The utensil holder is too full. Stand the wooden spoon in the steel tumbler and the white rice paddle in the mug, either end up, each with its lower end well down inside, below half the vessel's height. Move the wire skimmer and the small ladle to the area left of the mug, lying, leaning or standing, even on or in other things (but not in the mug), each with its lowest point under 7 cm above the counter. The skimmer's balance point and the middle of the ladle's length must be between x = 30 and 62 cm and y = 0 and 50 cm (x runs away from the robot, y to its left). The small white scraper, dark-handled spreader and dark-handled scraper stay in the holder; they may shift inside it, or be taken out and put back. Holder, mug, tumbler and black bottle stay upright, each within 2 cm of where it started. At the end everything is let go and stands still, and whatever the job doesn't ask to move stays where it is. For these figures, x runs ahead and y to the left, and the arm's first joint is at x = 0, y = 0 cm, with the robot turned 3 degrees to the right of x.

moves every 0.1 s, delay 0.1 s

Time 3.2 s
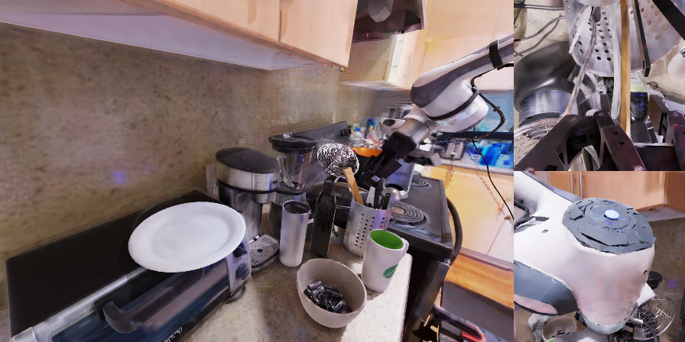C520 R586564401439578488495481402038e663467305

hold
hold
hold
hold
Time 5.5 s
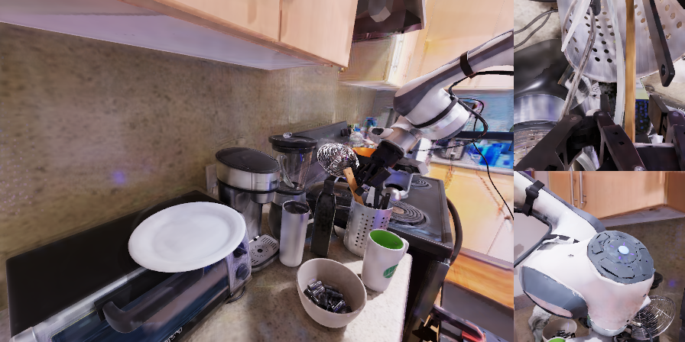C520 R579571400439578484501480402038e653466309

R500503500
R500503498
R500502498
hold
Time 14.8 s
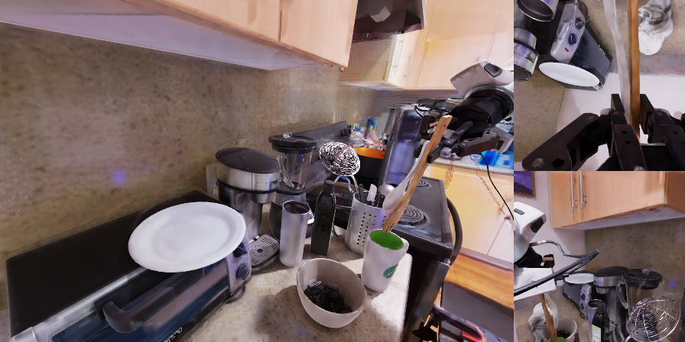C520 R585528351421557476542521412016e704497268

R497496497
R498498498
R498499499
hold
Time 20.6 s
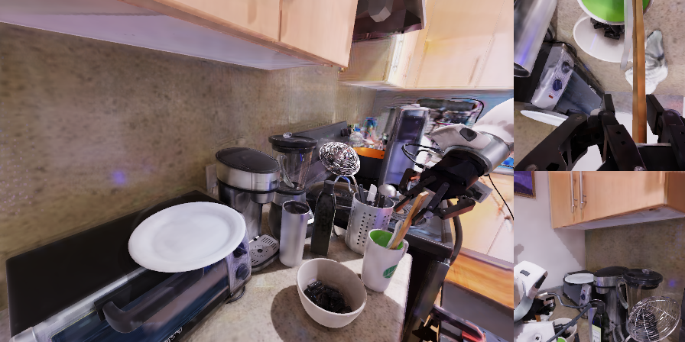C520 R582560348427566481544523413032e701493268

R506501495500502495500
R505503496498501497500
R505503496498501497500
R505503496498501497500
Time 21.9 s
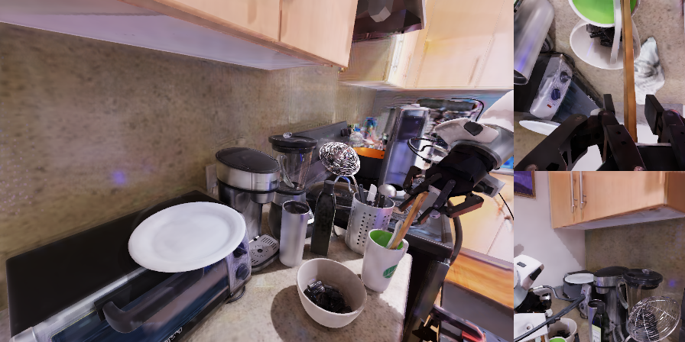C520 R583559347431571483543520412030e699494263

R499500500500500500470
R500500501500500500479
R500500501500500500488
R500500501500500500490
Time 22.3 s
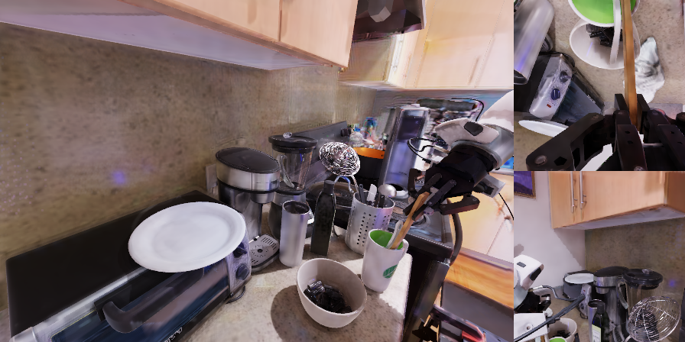C520 R583559347431571483543520412010e699494263

R500500501500500500490
R500500501500500500490
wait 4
R499495508496500500490
R499491515493499500490
R499485522489499500490
R498481527486498500490
R496477527486498499490
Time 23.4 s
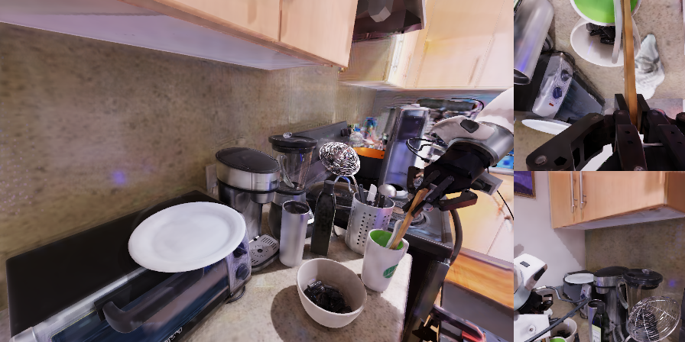C520 R584557349431569480542516411009e699492267

R495475526487498498490
R495467522489499498490
R496459518490499498490
R498448514492499500490
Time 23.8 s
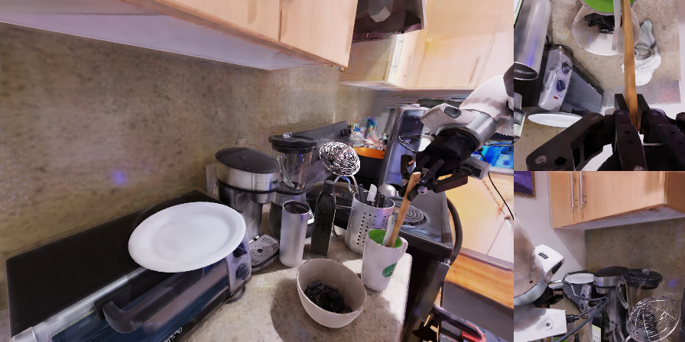C520 R584550354432567472543506410009e697487276

R499440510494499501490
R498434507496499501490
R496431504497499501490
R493425500
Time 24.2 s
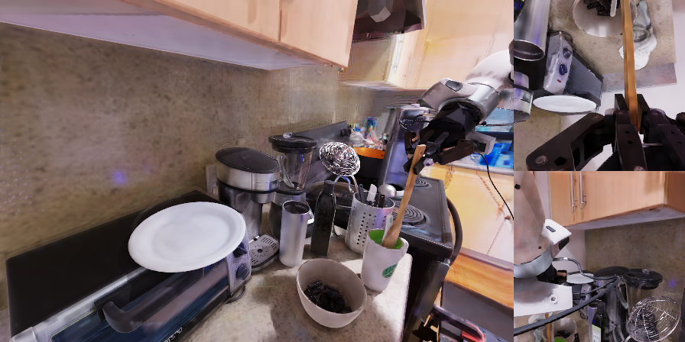C520 R586534357431565468543501410009e696486278

R490420497
R481419497498501502490
R472420498498503502490
R462441505499506502490
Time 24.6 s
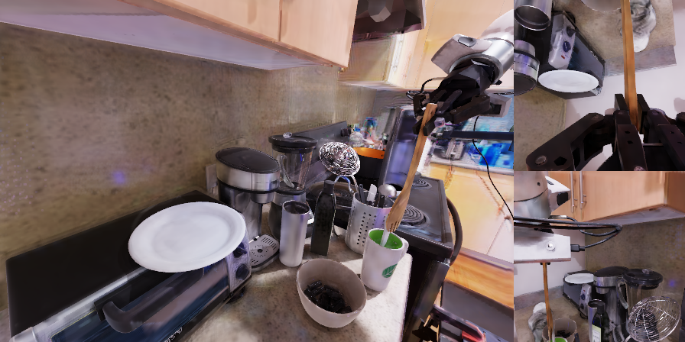C520 R584513357430565469541501409009e695485278

R454462512499508502490
R447480519499510502490
R455491518499508501490
R454497520499509501490
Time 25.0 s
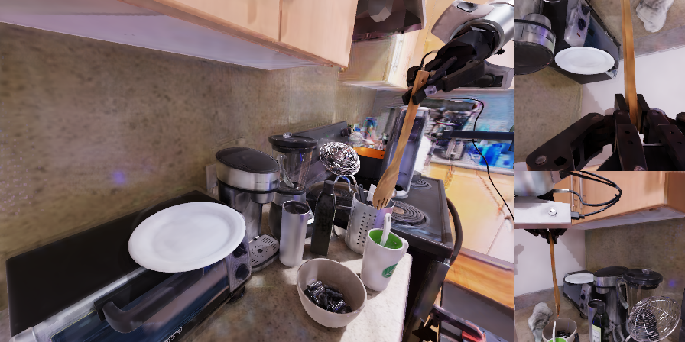C520 R575501359426563476533502406009e693482280

R452498522499510501490
R447499524499512502490
R454500518499509501490
R453503518499509501490
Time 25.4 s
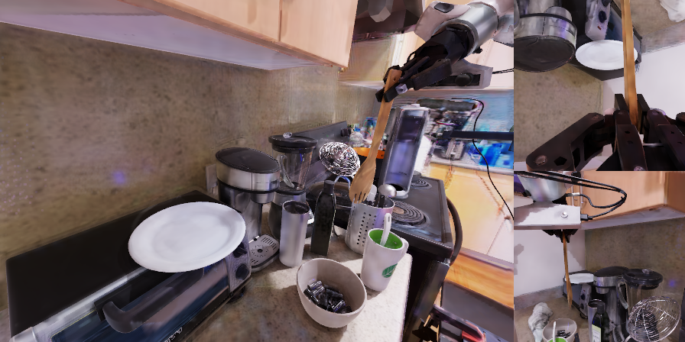C520 R564500365423562484523503403009e688478282

R451503520500511502490
R447503523500512502490
R455504517500510502490
R454506517499510501490
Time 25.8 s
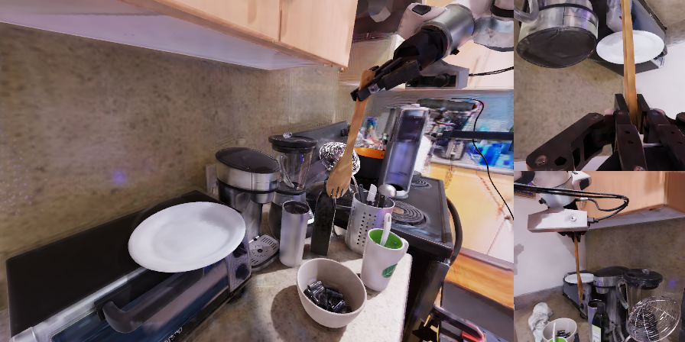C520 R553500371421561493512504401009e682474285

R454506518499510502490
R454505519499510502490
R456505517500509501490
R465504513500506501490
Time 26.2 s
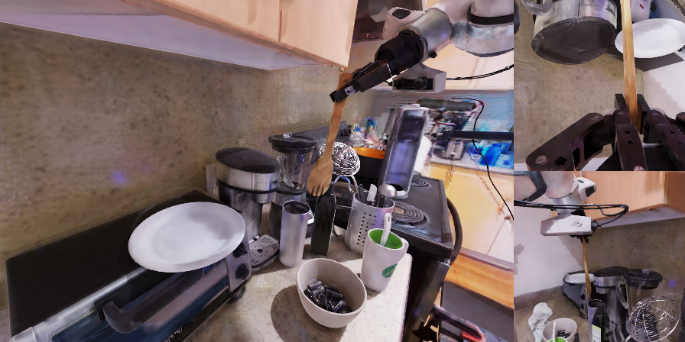C520 R543501375420559501502504400009e676471287

R471507510500505501490
R475510509499504501490
R478512507499503501490
R479513505
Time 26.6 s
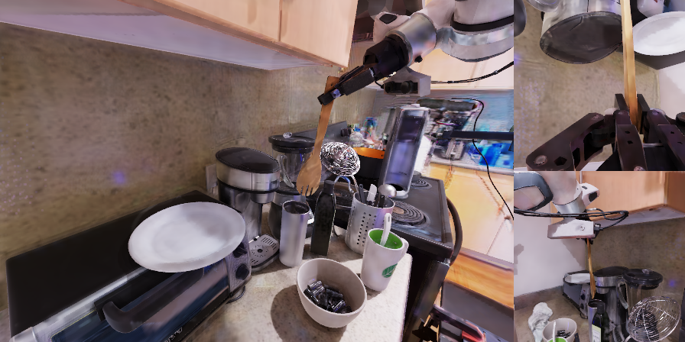C520 R538502378419559505497504400009e672469289

R480513504500502500490
R482513503
R483513503500502501490
R483513502
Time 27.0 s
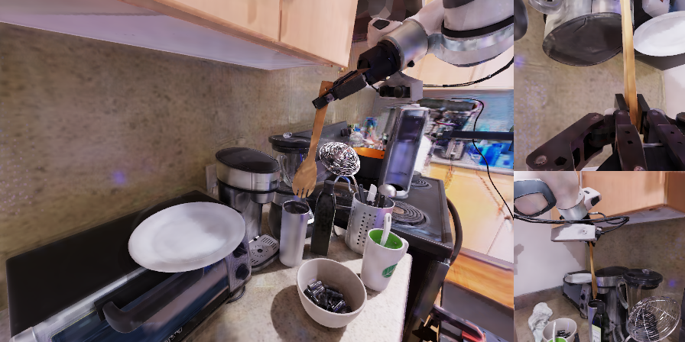C520 R535505380420559507494503400009e670468290

R484512501
R486510500
R488508500
R489507500
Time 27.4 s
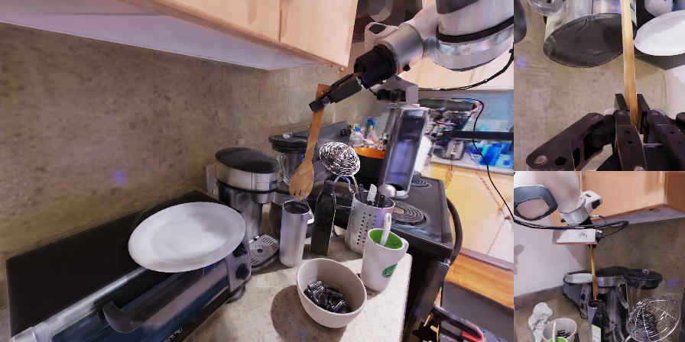C520 R534507380419559507493503400009e668468291

R489507500
R490507500
R493505500
R497502501
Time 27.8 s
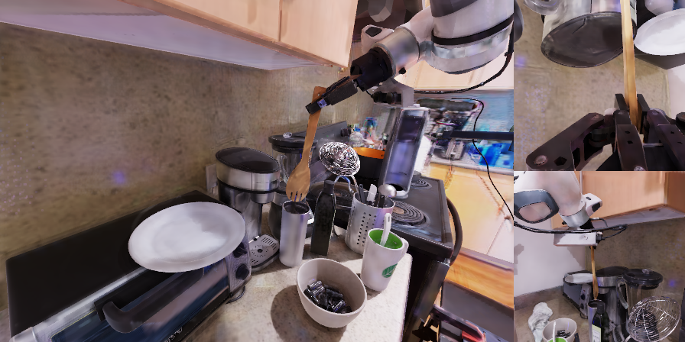C520 R532508380419558507493502400009e667467291

hold
R501498500
R501497500
R501497500
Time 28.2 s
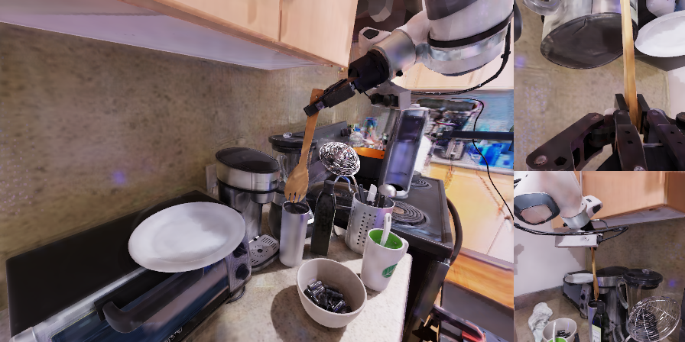C520 R531509380419558507493503400009e666467292

R501497500
R501497500
R501498500
R501498500
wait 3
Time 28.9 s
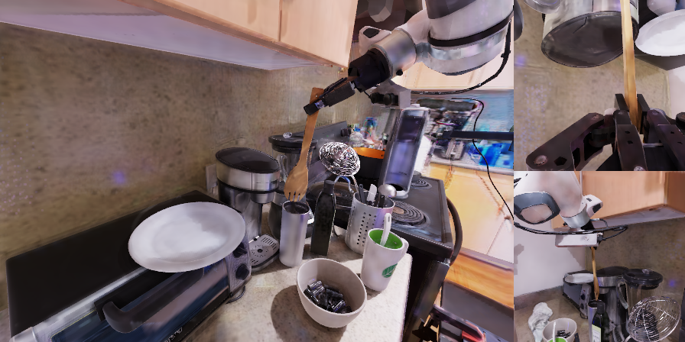C520 R531508380419558508493503400009e666467292

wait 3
R503511498
R504520498
R504532497
R503539497
R501544497
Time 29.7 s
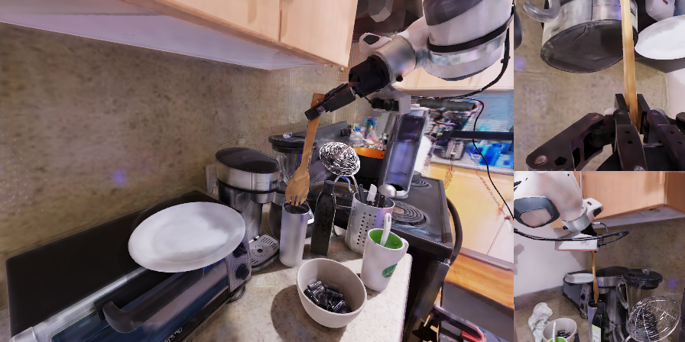C520 R532513380419558507493502400009e667467292

R499546498
R498549498
R498551499
R498541500
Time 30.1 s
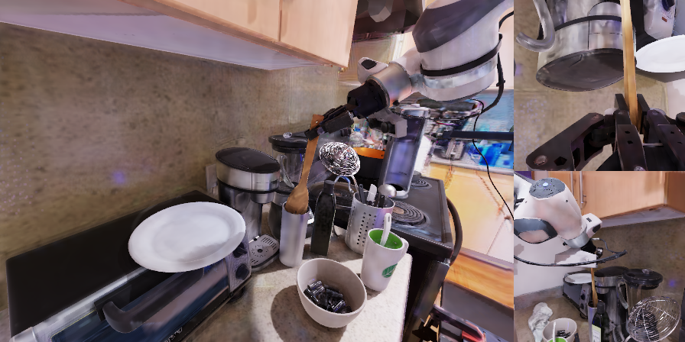C520 R533523380419558506494502400009e667467294

R498538501
R498534501
R498533501
R499528501
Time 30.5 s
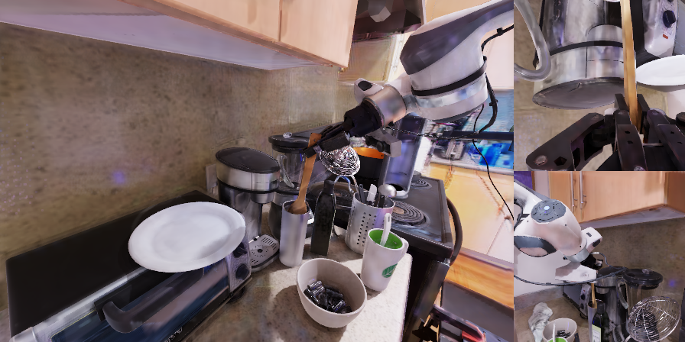C520 R532536379418558506494501400009e666467299

R499525501
R499521502
R499519502
R499517502
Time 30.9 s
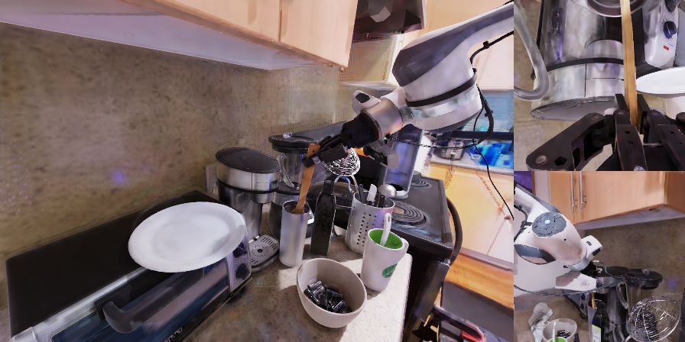C520 R532542379418557506494501400009e664467301

R499516501502501498490
R499515501502501498490
R499515501
R500515502
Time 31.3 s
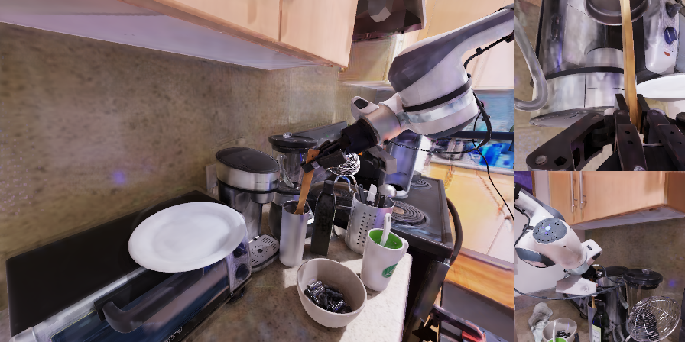C520 R532545379419558506494502400009e663467303

R500512502
R500509502
R500506501
R500505501
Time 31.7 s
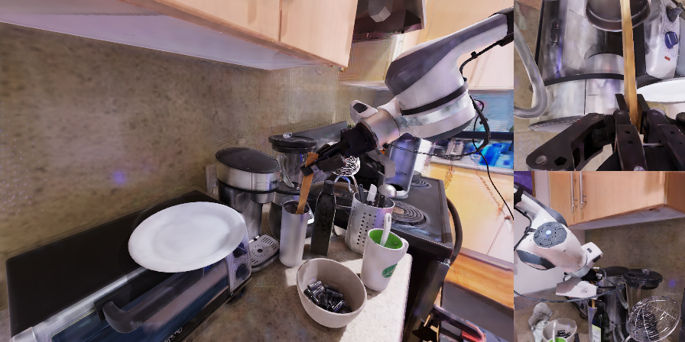C520 R532547379419558506494502400009e663467304

R500505501
R500505501
R500504501
R500502501
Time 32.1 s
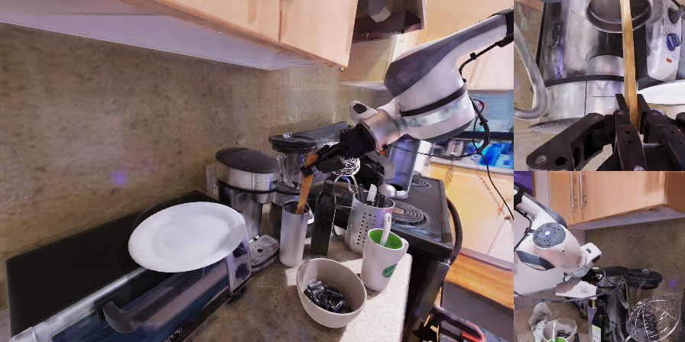C520 R532548379419558507493503400009e662467304

hold
hold
hold
hold
R501500500500500500524
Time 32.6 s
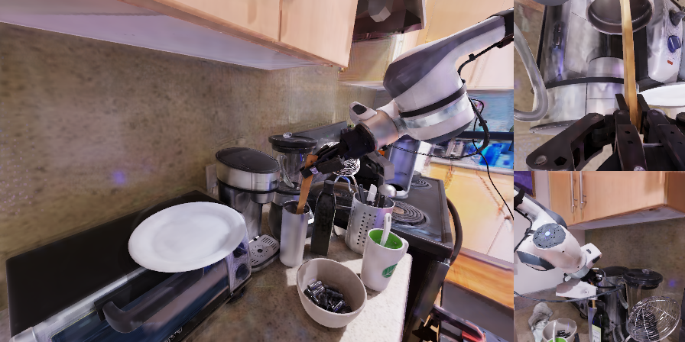C520 R532548380419559508493503400009e662467304

R501500500500500500524
R500500500500500500524
R500500500500500500522
R500500500500500500514
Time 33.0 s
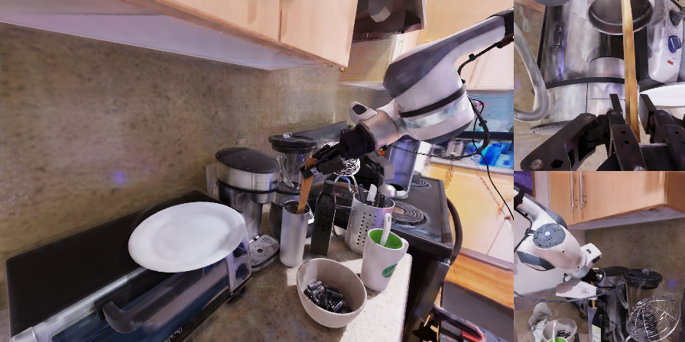C520 R532548380419559508493503400020e662467304

R500500500500500500506
hold
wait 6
R513487499499503499500
R527473499499506498500
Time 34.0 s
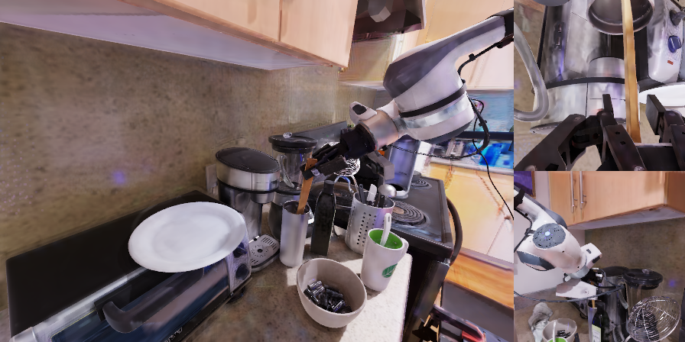C520 R532548380420559508493503400034e662467303

R539469502496511494500
R547469502494515492500
R539479498494513493500
R537491500492515490500
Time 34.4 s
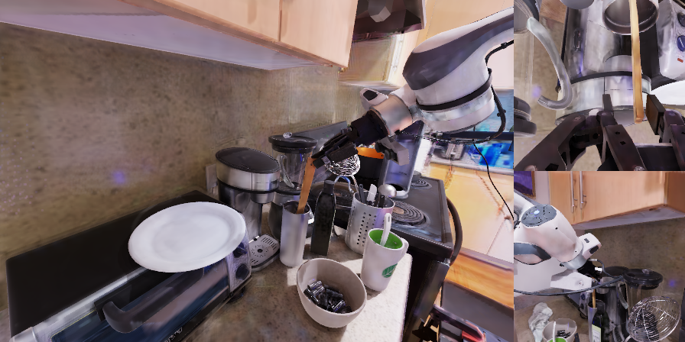C520 R541541384424564516482503402034e665467294

R535501503491517488500
R537507507490519485500
R538509510489521483500
R539511512489522483500
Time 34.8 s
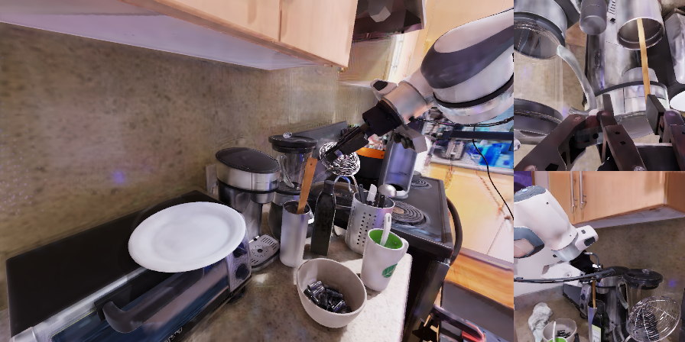C520 R551539387435572523467500406034e664467283

R540510515490524484500
R542510519491526486500
R544511522492527488500
R532510516493520492500
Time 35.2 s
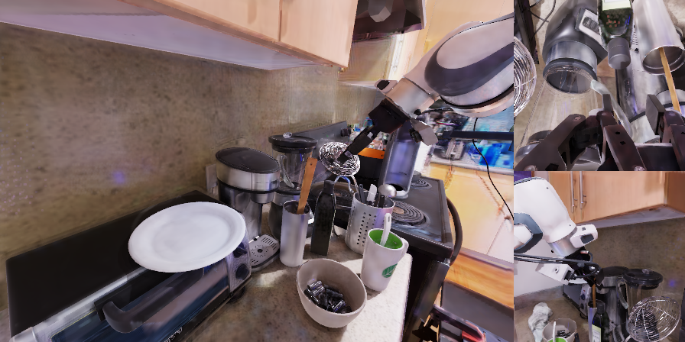C520 R563542391452582531446500416034e659466276

R532511517495520494495
R534513518496522496495
R530512515497519496495
R533515517498521498500
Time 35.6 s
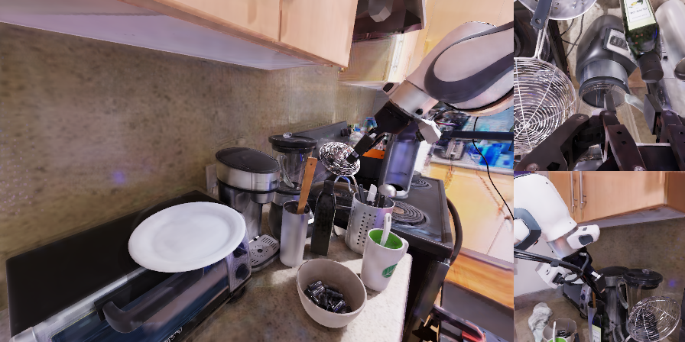C520 R572544397461585536431499427029e655466273

R536517519500523500500
R531515515501520500500
R529522517501520499495
R525525518501520499495
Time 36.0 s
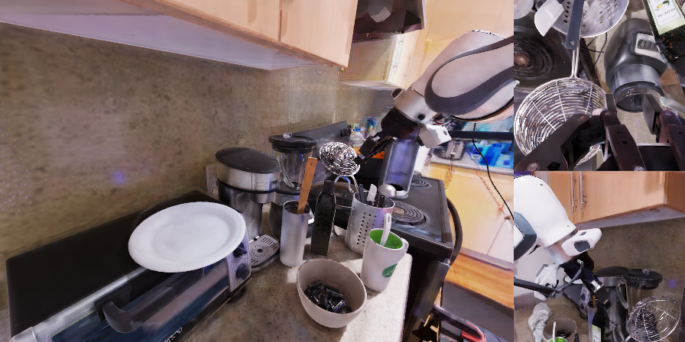C520 R580546402467585542420499440028e652466272

R523527520500519499500
R517523516500515499500
R510522514499511499500
R505520512499508499500
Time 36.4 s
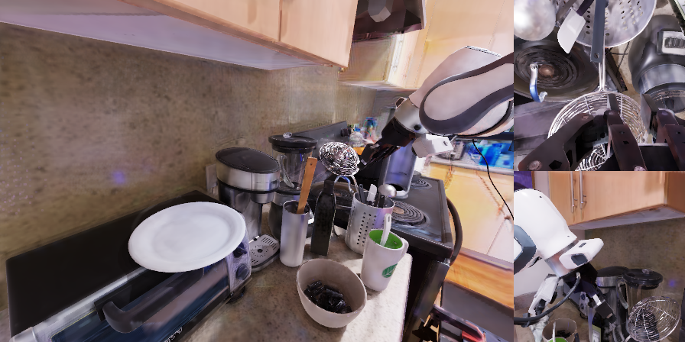C520 R587553407474584548411499454023e647465274

R502519510499507499500
R501518509499506499500
R501516508499506499500
R501514508499505499500
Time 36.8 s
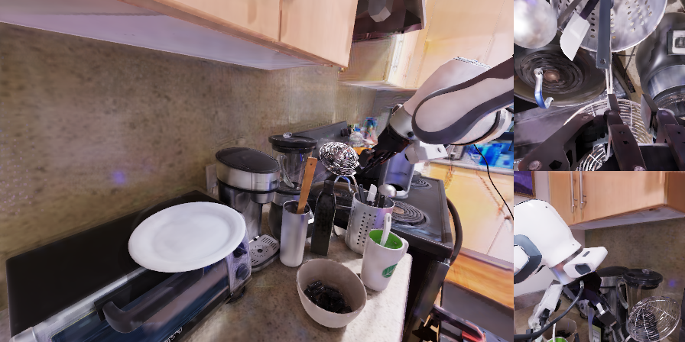C520 R587557410477584549409499458023e644464278

R501513508499505499500
R501512508499505499500
R501512508499504499500
R501509507499504499500
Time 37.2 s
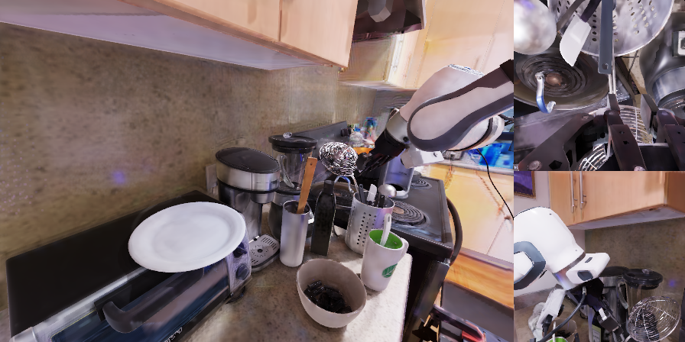C520 R587560411478584550408499460023e642464281

R501506505499503499500
R500503504499503499500
R500502504499503499500
R500501504499503499500
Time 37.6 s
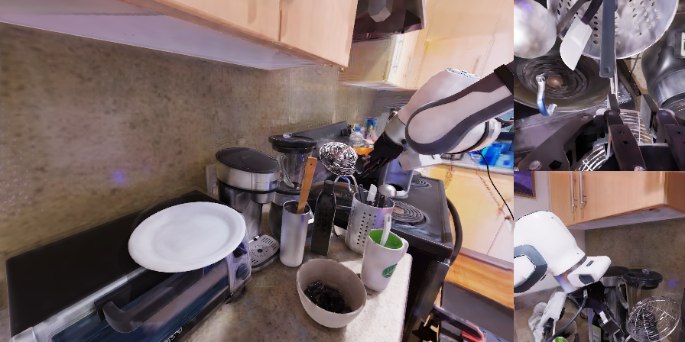C520 R587562412478584550408500461023e642463283

R501502504499503499500
R501502503
R500502502
hold
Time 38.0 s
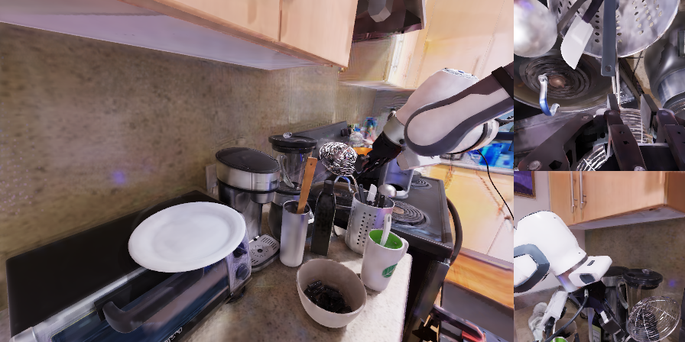C520 R587562413480584550407500463023e641463283

hold
hold
hold
hold
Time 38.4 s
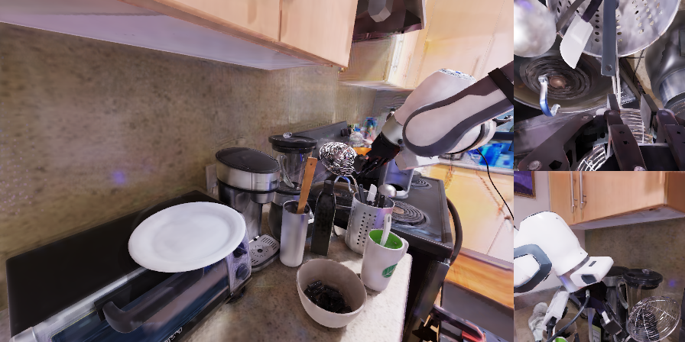C520 R587562413480584550407500463023e640463284

hold
hold
hold
R501506504500496500500
